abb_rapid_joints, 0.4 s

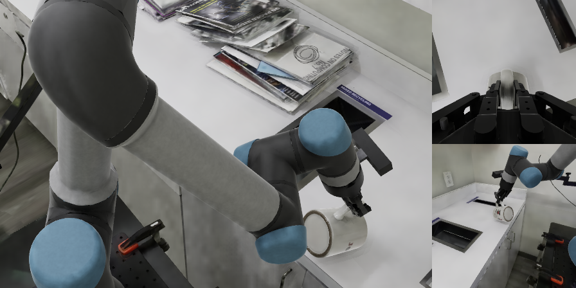R joints -217 -78 129 -162 -81 -20, 516 -176 148, 39 -10 -92, -27 -96 -1, 17. Camera -92 -488 1020, 42 52 -74, 77 -63 0
MoveAbsJ [-217.2,-78.4,129.0,-162.5,-81.1,-19.8], vmax, fine, tool0;
g_MoveTo 16.5;

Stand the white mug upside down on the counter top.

MoveAbsJ [-213.3,-75.2,112.6,-128.5,-89.7,-18.0], vmax, fine, tool0;
g_MoveTo 0.0;
